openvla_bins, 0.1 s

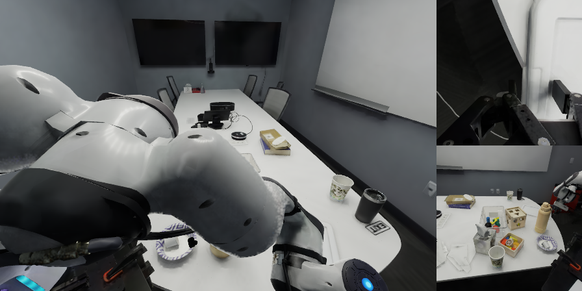R 271 459 513, 11 71 70, 34 -69 64, 47. Camera 657, 0 -89 -46

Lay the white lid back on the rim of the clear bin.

128 128 128 128 128 128 135
